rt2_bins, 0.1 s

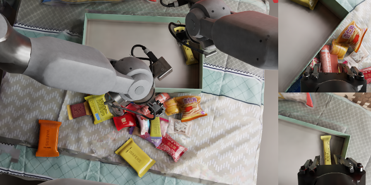R 551 -110 61, 19 8 -98, 41 -91 1, 34. L 351 -45 20, 1 -23 -97, -70 -70 16, 47. Camera 120 -30 1170, 22 3 -97, 14 -99 0

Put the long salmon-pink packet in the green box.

0 128 127 132 128 127 128 153 128 128 128 127 128 127 134
